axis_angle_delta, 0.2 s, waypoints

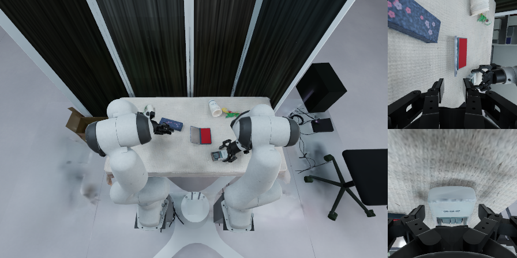R 308 -176 20, -14 63 -77, -98 -22 1, 85. L 415 169 129, 4 -83 -55, 4 -55 83, 30. Camera -175 30 1255, 48 -1 -88, 2 -100 2

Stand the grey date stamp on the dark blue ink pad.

right position: 0.0 -0.1 0.1; rotation: -0.26 -0.71 0.66 0.2; gripper: 8.5
left position: -0.4 0.2 0.2; rotation: -0.86 -0.50 -0.12 0.8; gripper: 3.0
